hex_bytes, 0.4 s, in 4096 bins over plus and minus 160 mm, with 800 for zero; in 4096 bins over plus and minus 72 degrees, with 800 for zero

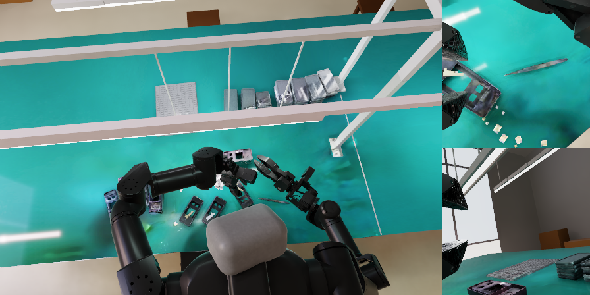R 138 1114 398, -76 -9 65, -19 98 -9, 39. L 82 1233 305, 40 90 -19, -42 0 -91, 40. Camera 1290, -1 93 38, 100 1 0

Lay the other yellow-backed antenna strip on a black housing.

80080080080080080091B8357F8791800800800901
